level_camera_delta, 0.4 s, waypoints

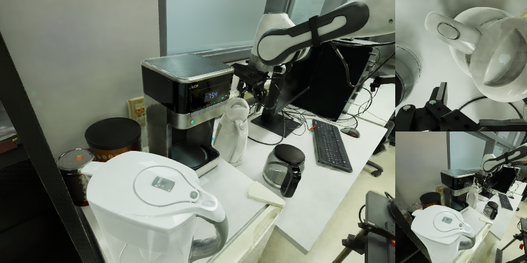R 236 369 767, -4 100 6, -57 -7 82, 87. Camera 653, 4 55 83, 100 -7 0

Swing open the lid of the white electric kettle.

R499500492502501501501
